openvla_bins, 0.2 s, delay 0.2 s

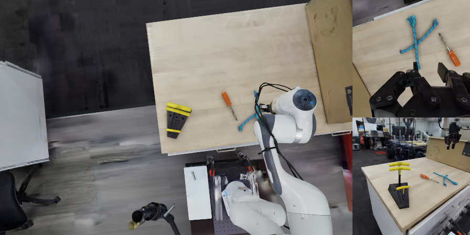R 435 -32 980, 13 7 99, -98 -16 14, 44. Camera 1271, 0 -7 -100

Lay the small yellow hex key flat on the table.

108 124 130 128 128 129 129
